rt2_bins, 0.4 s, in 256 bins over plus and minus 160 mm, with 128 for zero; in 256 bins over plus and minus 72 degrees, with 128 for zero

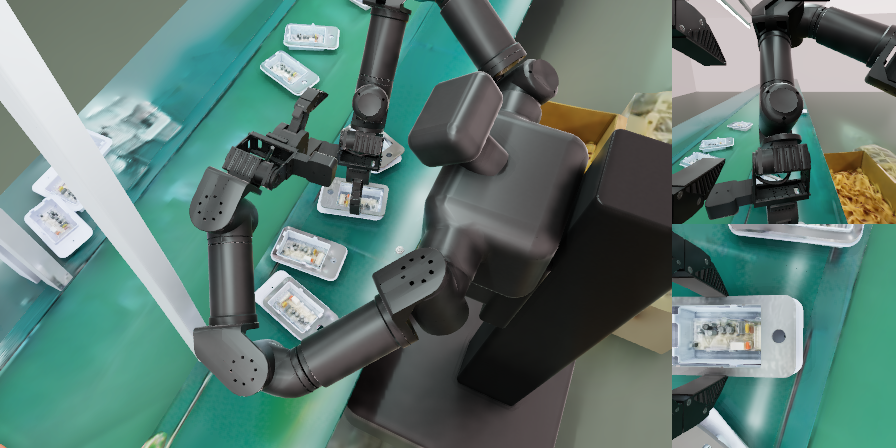R 279 -124 37, -1 -2 -100, 26 -96 1, 93. L 347 -68 388, 0 -95 -30, 0 30 -95, 108. Camera -8 586 1219, 23 -45 -86, -90 -44 -1

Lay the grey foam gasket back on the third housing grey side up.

0 129 128 124 128 128 128 46 128 128 128 128 128 128 0
